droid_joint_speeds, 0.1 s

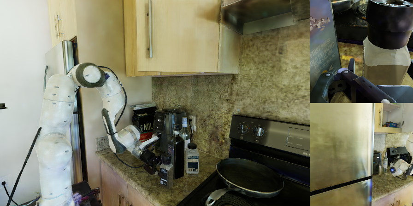R joints 5 12 -3 -146 -95 115 -25, 462 -196 76, 26 -91 -34, -96 -27 0, 82. Camera -38 -734 546, 61 78 -14, 78 -62 -1

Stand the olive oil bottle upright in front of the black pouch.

[0.07, -0.20, 0.08, -0.10, 0.18, -0.08, -0.13, 0.07]
